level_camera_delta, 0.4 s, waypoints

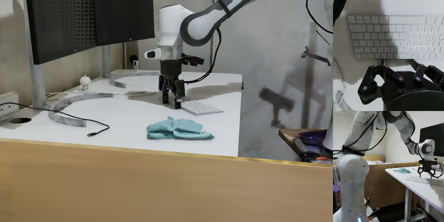R 21 314 1267, 3 100 0, 46 -1 -89, 88. Camera 315, 0 25 97, 100 -1 0

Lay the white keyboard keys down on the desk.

R574497530500502503499
